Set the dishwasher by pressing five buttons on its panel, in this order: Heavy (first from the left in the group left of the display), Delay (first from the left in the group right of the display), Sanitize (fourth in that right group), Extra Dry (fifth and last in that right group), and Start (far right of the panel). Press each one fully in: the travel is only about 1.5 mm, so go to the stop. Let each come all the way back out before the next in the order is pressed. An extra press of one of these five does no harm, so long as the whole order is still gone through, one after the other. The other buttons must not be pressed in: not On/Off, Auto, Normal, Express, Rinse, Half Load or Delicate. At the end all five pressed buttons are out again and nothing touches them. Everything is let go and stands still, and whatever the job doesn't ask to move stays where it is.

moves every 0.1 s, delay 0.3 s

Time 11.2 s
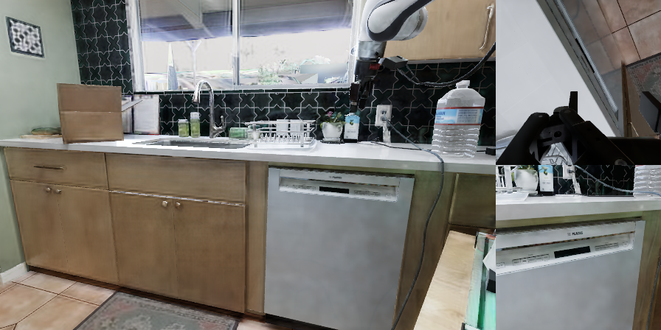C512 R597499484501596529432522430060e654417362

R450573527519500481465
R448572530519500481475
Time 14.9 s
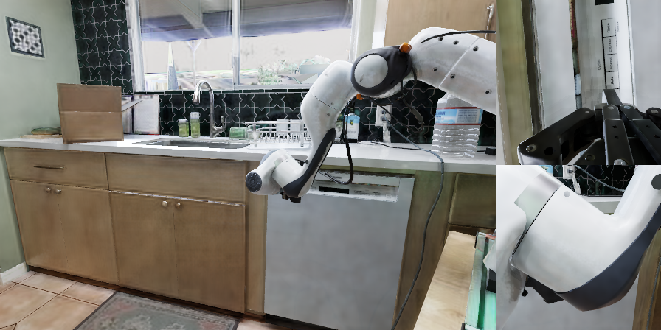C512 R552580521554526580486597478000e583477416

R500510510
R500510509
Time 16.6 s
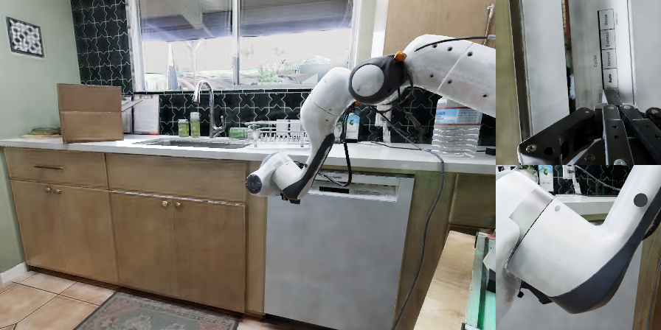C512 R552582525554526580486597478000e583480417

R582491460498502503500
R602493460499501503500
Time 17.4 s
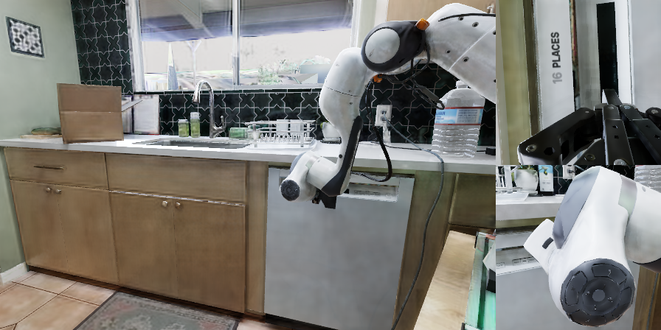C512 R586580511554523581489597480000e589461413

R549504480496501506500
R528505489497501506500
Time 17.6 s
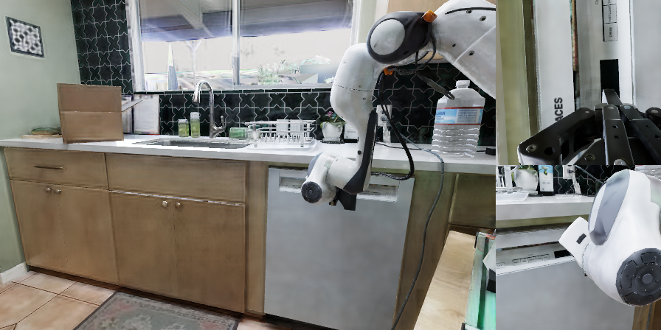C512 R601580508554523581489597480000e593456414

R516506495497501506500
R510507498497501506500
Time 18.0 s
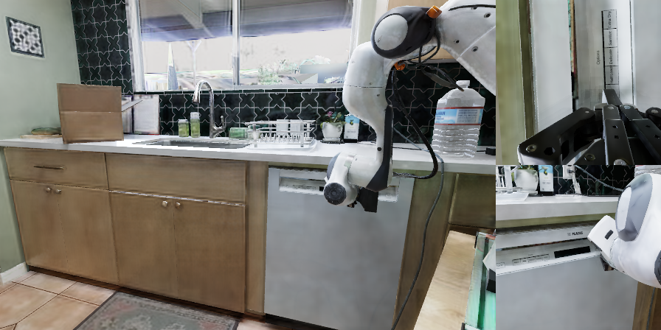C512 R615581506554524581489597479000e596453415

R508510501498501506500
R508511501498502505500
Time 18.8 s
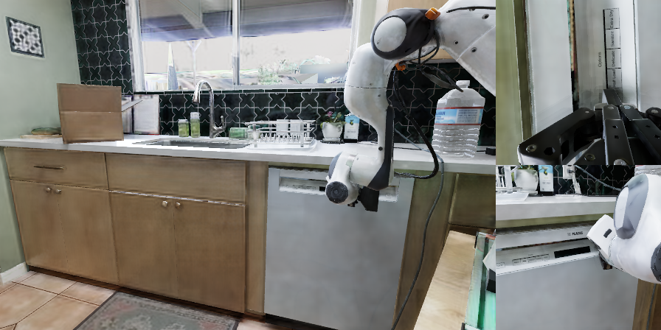C512 R616581508553525581488597478000e597453416

R507513501498502505500
R507513501498502505500
R507513501498502505500
R507513501498502505500
R507513501498502505500
R503503485498502505500
R499493469498502505500
R516494463498502505500
R534494458498502505500
R550496463498502504500
R558498471499502504500
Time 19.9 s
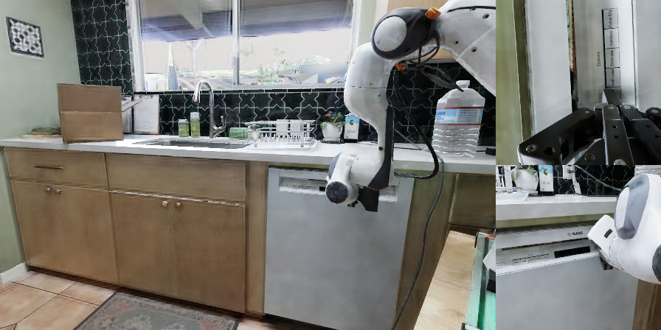C512 R616581507553525581488597478000e597453415

R546501484499502504500
R531505493499502505500
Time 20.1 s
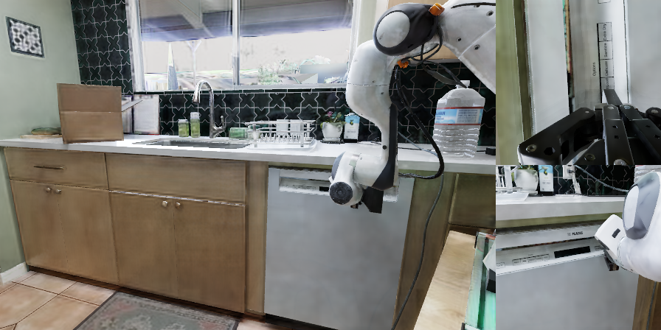C512 R619582503553526581488597477000e598451414

R517507498498502505500
R510509500498502505500
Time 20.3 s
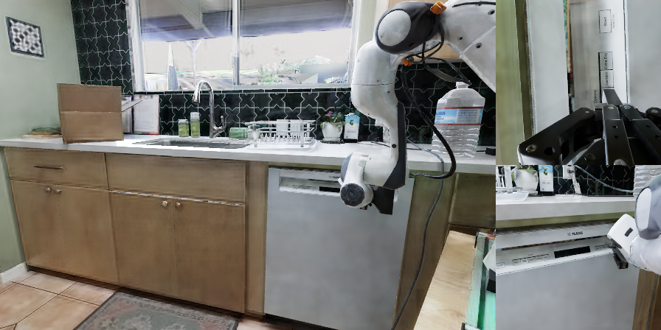C512 R627581501553525581488597478000e599450415

R508510499498502505500
R507512500498502505500
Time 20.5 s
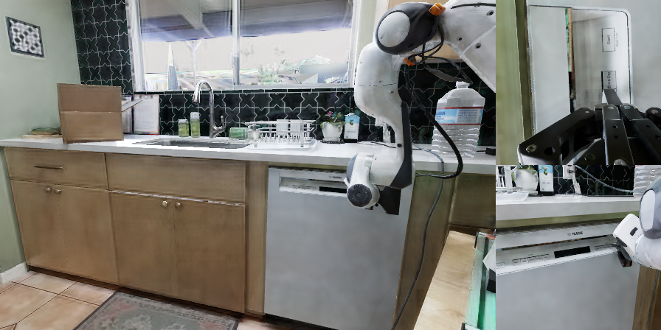C512 R631581501553525581488597478000e600450415

R508513499498502505500
R509514499497502505500
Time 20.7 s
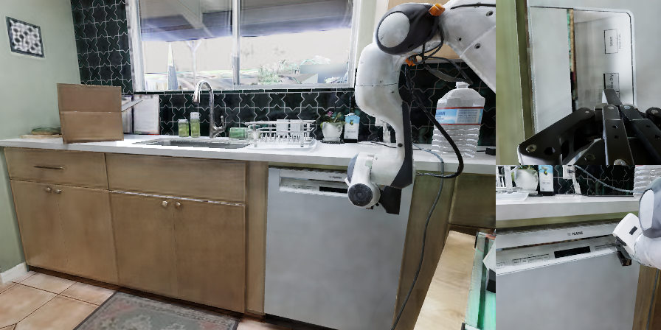C512 R631581502553525581488597478000e601450416

R509514499497502505500
R509514499497502505500
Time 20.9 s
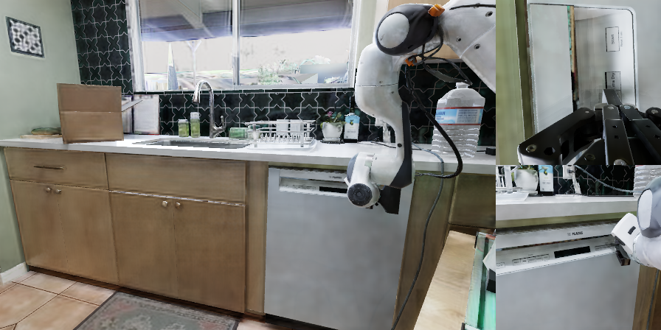C512 R631581503553525581488597478000e601450416

R509514498498502505500
R509514498498502505500
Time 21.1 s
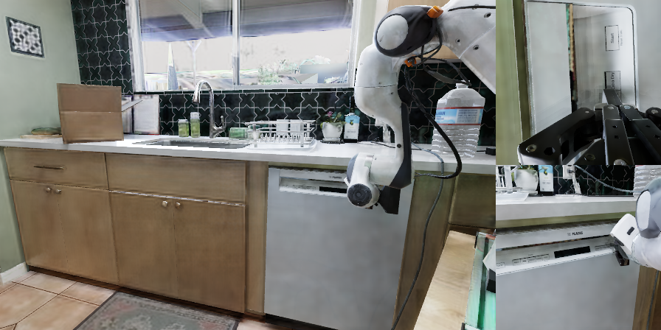C512 R631582504553525581488597478000e601451417

R509514498498502505500
R509514498498502505500
R509514498497502504500
R509514498497502504500
R509514498497502504500
R509514498497502504500
R505504483497502504500
R501495467497502504500
R511496466497502504500
R522497467498502505500
R524499479499503505500
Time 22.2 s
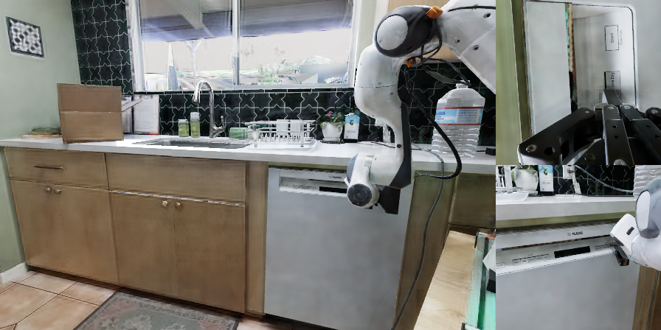C512 R631582504553525581488597478000e601451417

R522502491499502504500
R516504497499502504500
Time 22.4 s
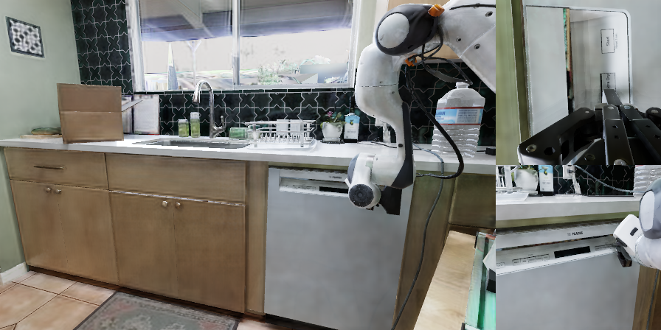C512 R632582501552526581488597477000e601450416

R513507500499502504500
R511509499499502505500
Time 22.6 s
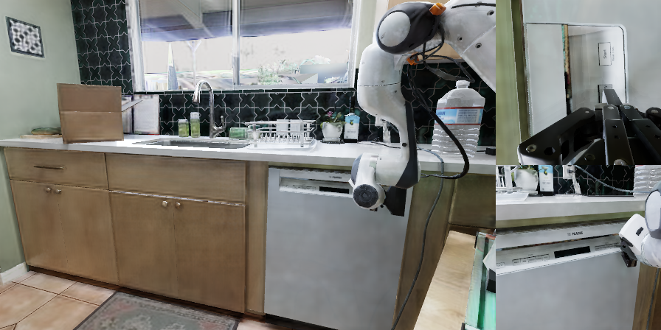C512 R634582499553526581488597477000e601450416

R510511500499502505500
R509512499498502505500
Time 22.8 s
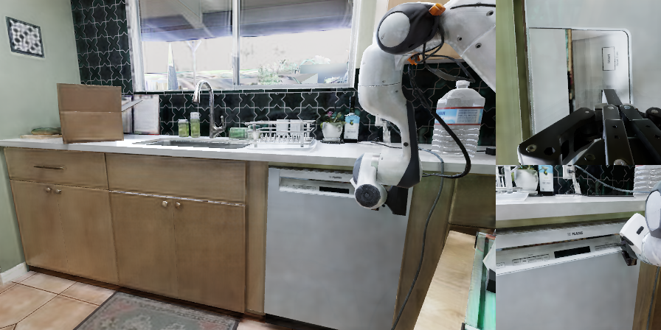C512 R636582500553525581488597477000e602450416

R509513498498503504500
R509513498498503505500
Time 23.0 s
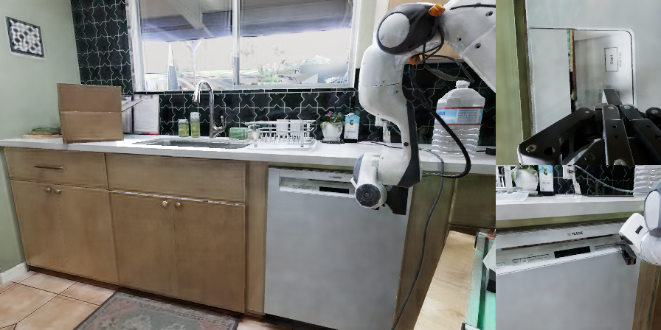C512 R636582501552525581488597478000e602450417

R509514499498503505500
R509513498498503505500
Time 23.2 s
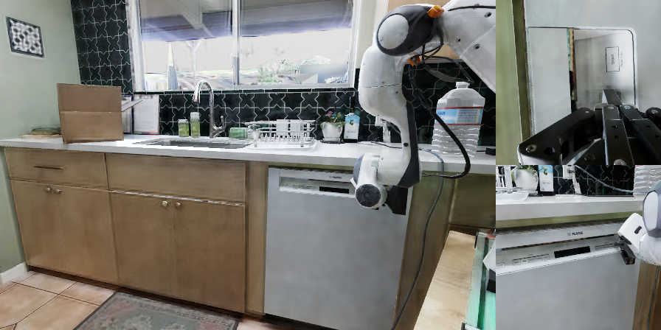C512 R637582502552525582488597478000e602450417

R509513498498503505500
R509513498498503505500
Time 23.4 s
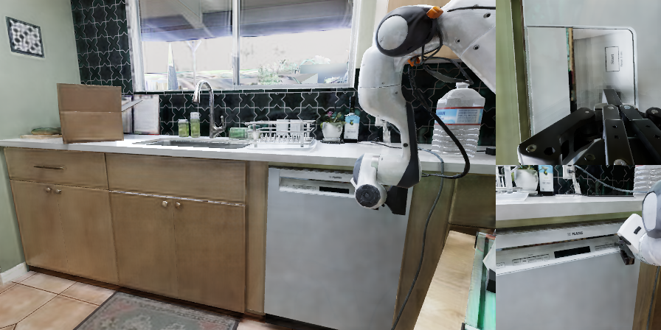C512 R637582503552525582488597478000e602450417

R509513498498503505500
R509513498498503505500
R509513498498503505500
R509513498498503505500
R509513498498503505500
R505504483498503505500
R501494467498503505500
R512494463498503505500
R524494461498503504500
R535495467499503504500
R541498476499503504500
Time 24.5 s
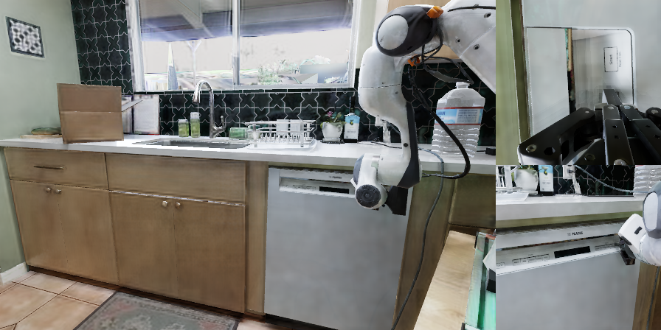C512 R637582501552525582488597478000e602450417

R533501487499502504500
R524505495499502505500
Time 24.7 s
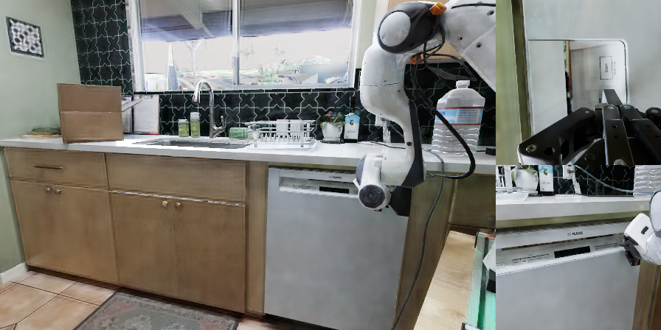C512 R639582498552526581488597477000e602449416

R516507498499502505500
R512510499499502505500
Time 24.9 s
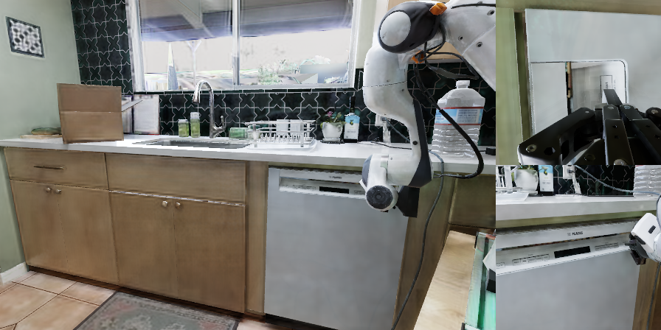C512 R644582496553526581488597477000e603449417

R509512499499503505500
R509513499498503504500
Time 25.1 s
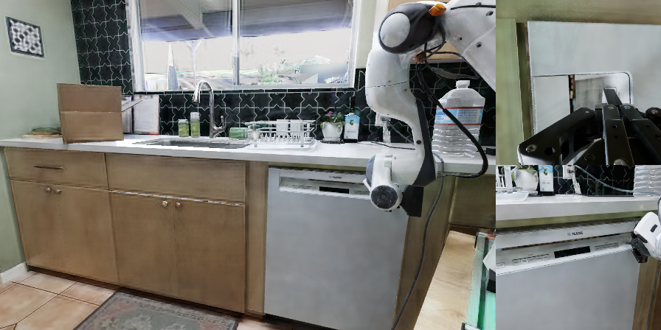C512 R646581497552525581488597477000e604448417

R509514498498503504500
R509514497498503504500
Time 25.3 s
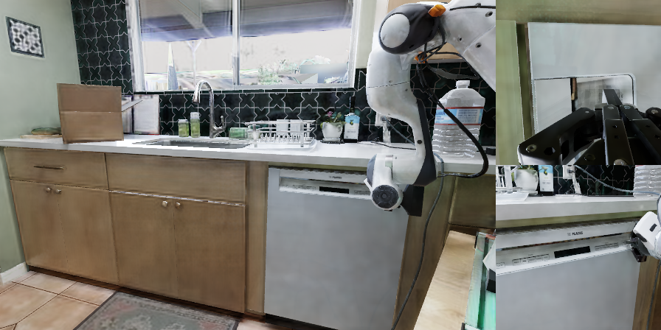C512 R647581498552525581488597478000e605449418

R510514497498503505500
R510514498498503505500
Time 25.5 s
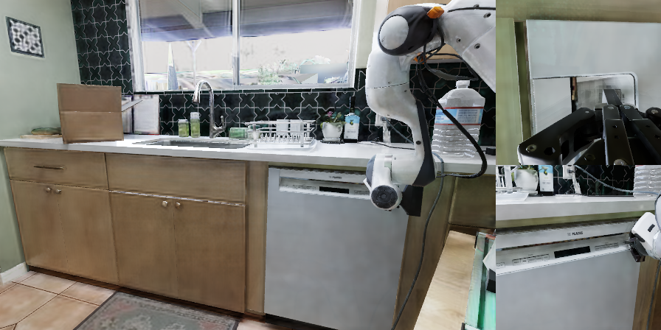C512 R647582499552525582488597478000e605449419

R510514498498503505500
R510514498498503505500
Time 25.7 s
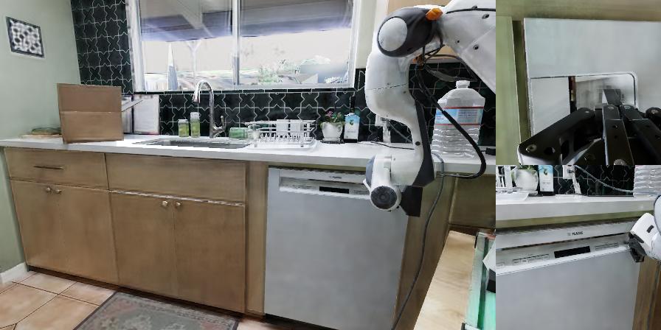C512 R647582500552525582488597478000e604450419

R510514498498503505500
R510514498498503505500
R510514498498503505500
R510514498497503505500
R510514498497503505500
R510514498497503505500
R506505483497503505500
R502496468497503505500
R499489457497503505540
R495481447498503505540
R494476445499503505540
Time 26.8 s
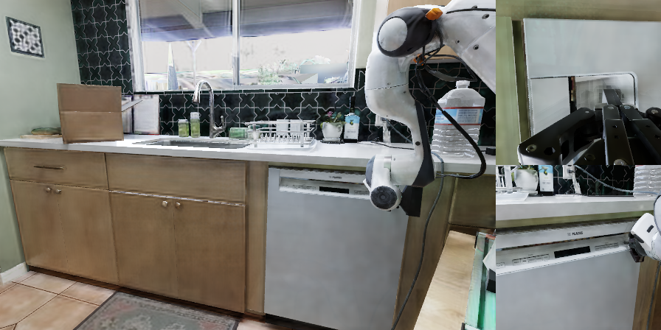C512 R647582499552525582488597478000e604450419

R495474446500503504540
R498477453500504504540
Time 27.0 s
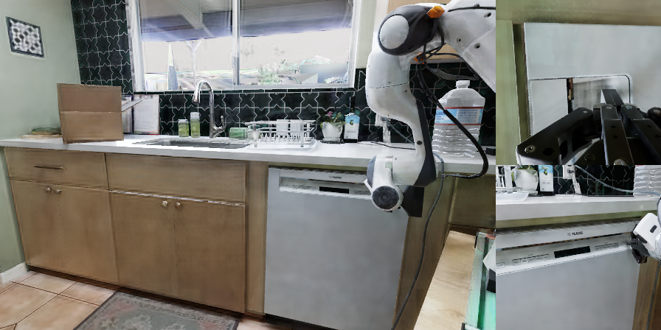C512 R647582496552526581488597477007e604448417

R501480459499504504540
R504486468499504503540
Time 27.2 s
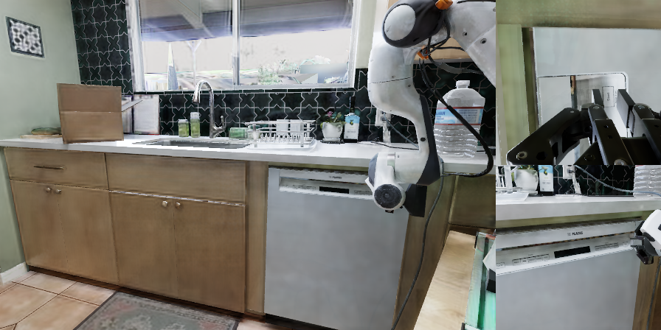C512 R645579491551526582488596477026e605445414

R507490475499504503538
R508493479499504502529
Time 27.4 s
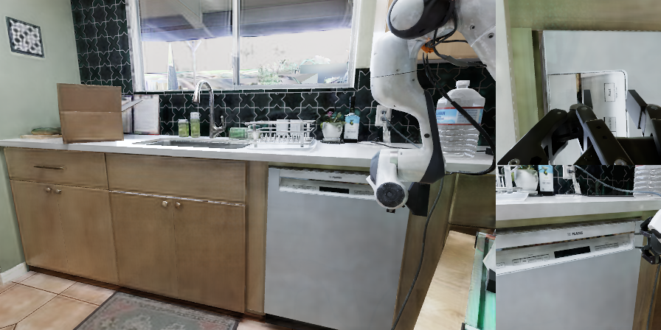C512 R643577487551526582487596477045e605442411

R508495481499504502520
R507496481499504502510
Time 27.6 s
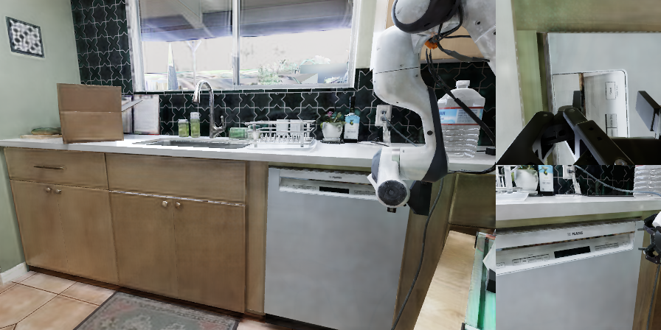C512 R643575485551527582487596477063e606440409

R507496482499504502500
R505496484499503502500
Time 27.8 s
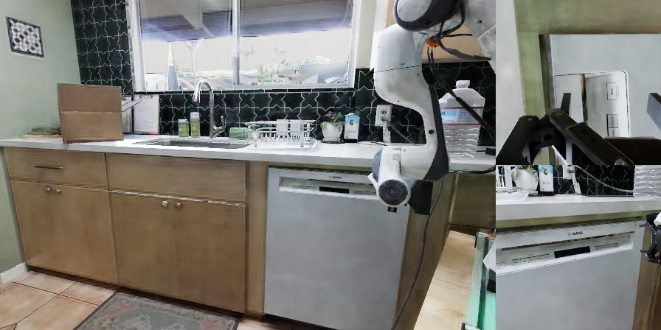C512 R643575484551527582486596477082e607439409

R503496489
R502497495
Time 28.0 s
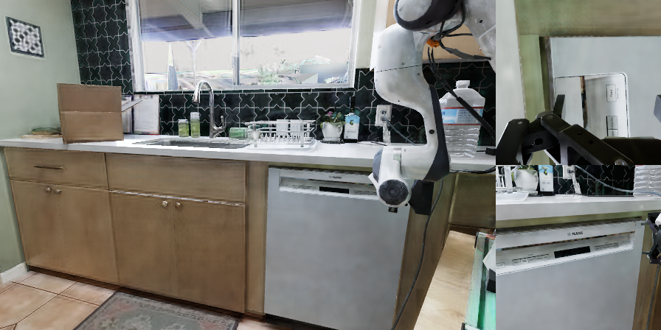C512 R643575483552527581486596477088e607439409

R501499499
R501501501
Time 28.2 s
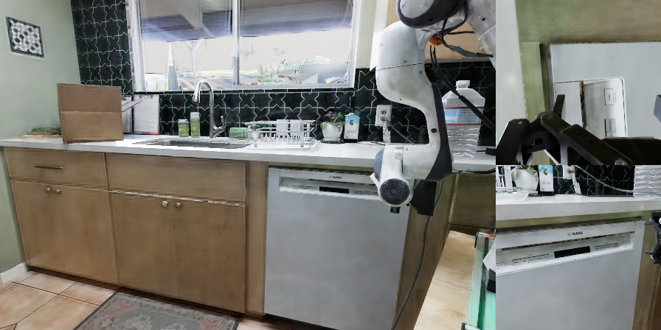C512 R644574481553528580485596476088e608438408

R501502502
R502503502
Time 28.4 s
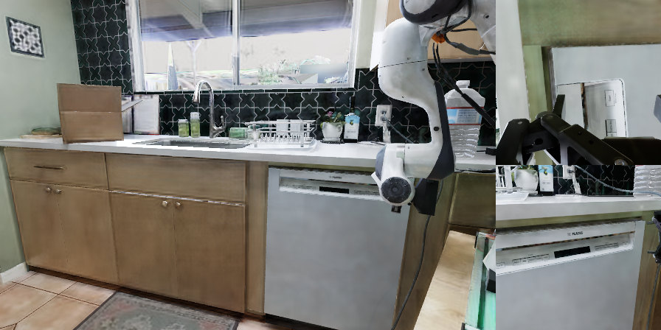C512 R644573479553528580484596477088e609437407

R501503502
R501503502
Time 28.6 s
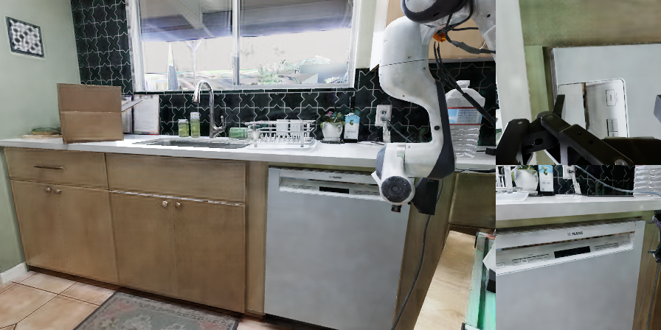C512 R644573479553528580484596477088e609436407

R500502502
R499502502
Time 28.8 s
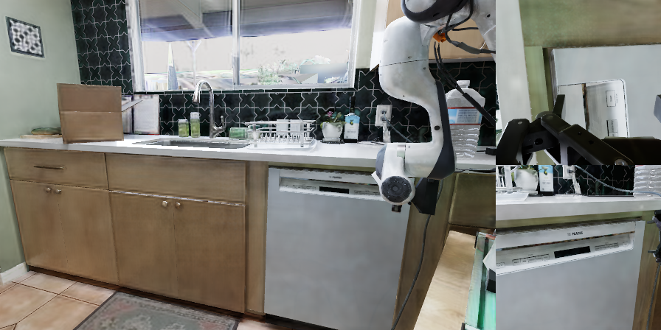C512 R645573479553528580484596477088e609436407

R499502502
R499502502
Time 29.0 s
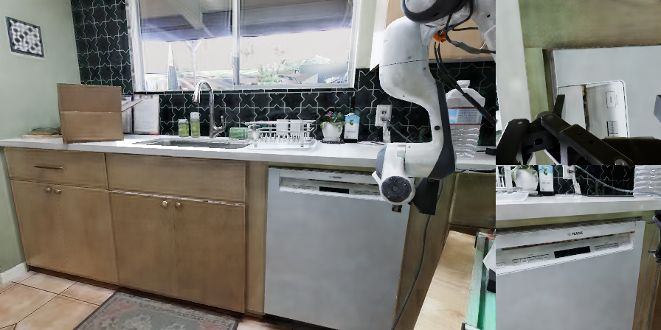C512 R645573479553528580484596477088e609436407

R499502502
R499502502
R499502501
R500503501
R500502500
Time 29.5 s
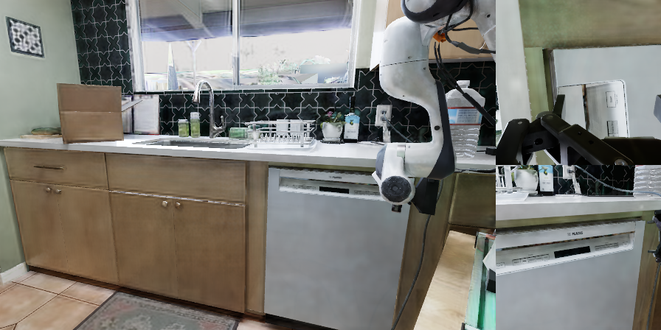C512 R645573480553528580484596477088e609436407

hold
hold
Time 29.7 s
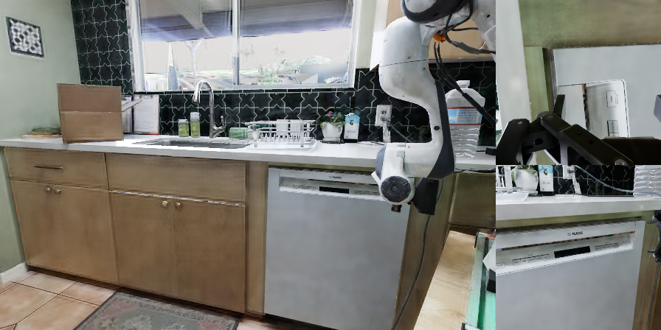C512 R645573480553528580484596477088e609436407

hold
hold
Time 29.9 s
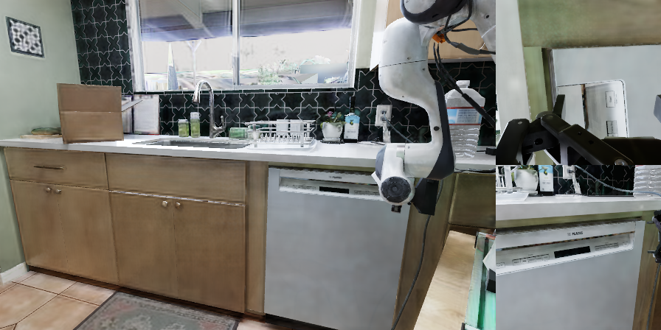C512 R645573480553528580484596477088e609437407

hold
hold
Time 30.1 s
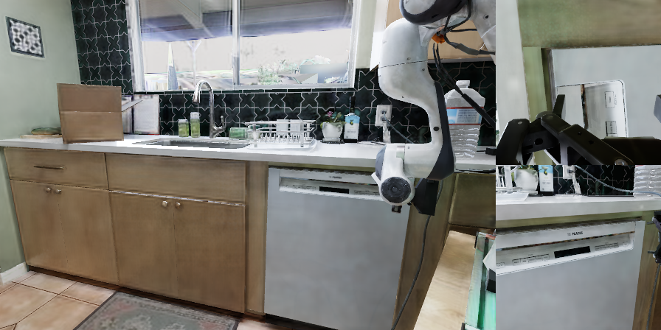C512 R645574480553528580484596477088e609437407

hold
hold
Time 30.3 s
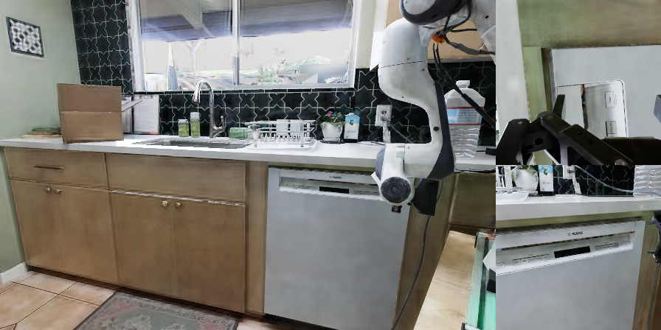C512 R645574480553528580484596477088e609437407

hold
hold
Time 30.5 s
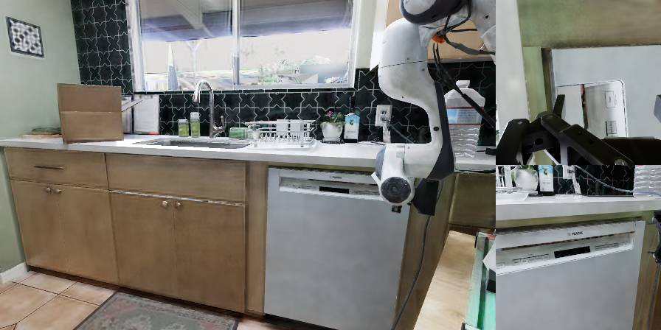C512 R645574480553528580484596477088e609437407

hold
hold
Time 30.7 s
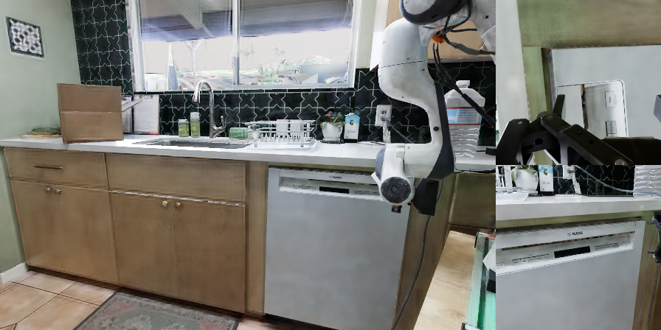C512 R645574480553528580484596477088e609437407

hold
hold
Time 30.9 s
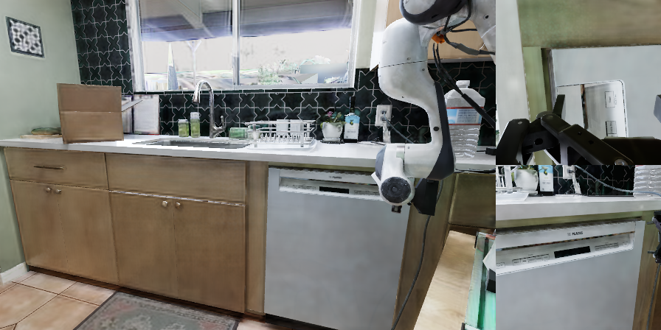C512 R645574480553528580484596477088e609437407

hold
hold
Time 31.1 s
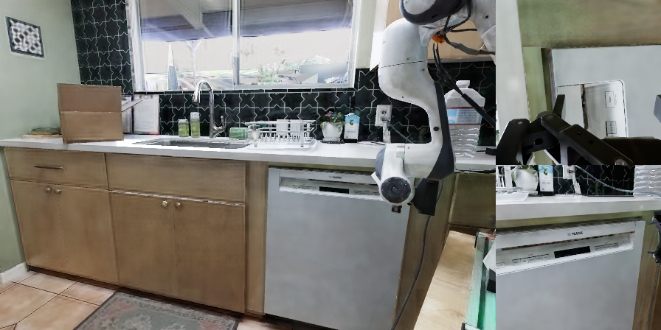C512 R645574480553528580484596477088e609437407

done
